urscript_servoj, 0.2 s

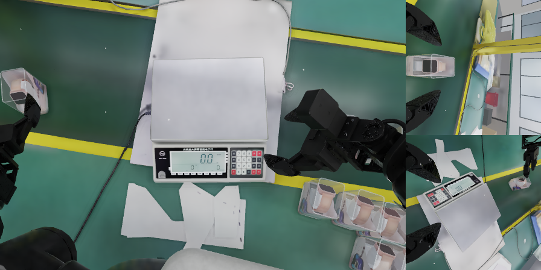R joints 78 -138 -81 -117 -76 47 24, 382 17 269, -2 55 -83, 100 -1 -3, 86. L joints 71 24 32 -121 57 -13 22, 189 617 150, 70 59 -39, 64 -76 0, 92. Camera 177 69 1008, 18 10 -98, 49 -87 0
servoj([1.3529, -2.4072, -1.4107, -2.0452, -1.3252, 0.8223, 0.4136]) # right
rq_move(19) # right
servoj([1.2422, 0.4161, 0.5552, -2.1081, 0.9862, -0.2193, 0.3876]) # left
rq_move(0) # left

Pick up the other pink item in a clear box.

servoj([1.3373, -2.4736, -1.3944, -1.9651, -1.1859, 0.7211, 0.6030]) # right
rq_move(18) # right
